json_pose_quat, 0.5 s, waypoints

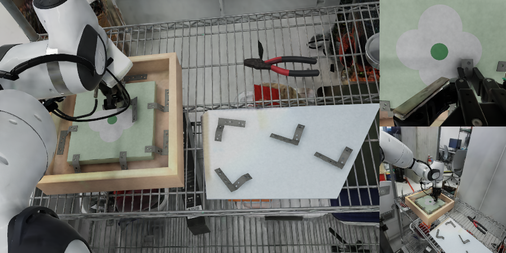R 770 116 65, 1 0 -100, 99 14 1, 15. Camera 295 -207 866, 44 17 -88, 6 -98 -16
{"arm": {"position": [0.770, 0.116, 0.065], "rotation": [0.004, 0.655, 0.756, 0.001], "gripper": 0.015}}

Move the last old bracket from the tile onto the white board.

{"arm": {"position": [0.767, 0.116, 0.089], "gripper": 0.000}}
